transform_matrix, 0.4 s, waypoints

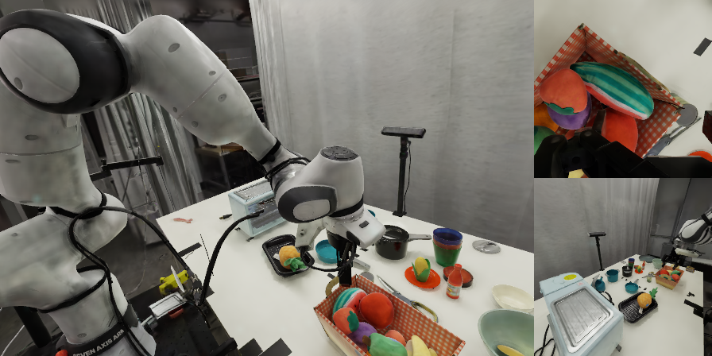R 523 -220 179, 16 14 -98, 76 61 21, 88. Camera 121 -551 636, 51 80 -33, 80 -58 -16
matrix: -0.624 0.765 0.159 0.523 0.781 0.608 0.141 -0.220 0.011 0.212 -0.977 0.179; gripper: 0.088

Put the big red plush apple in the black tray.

matrix: -0.784 0.591 0.192 0.529 0.621 0.744 0.245 -0.299 0.002 0.311 -0.950 0.168
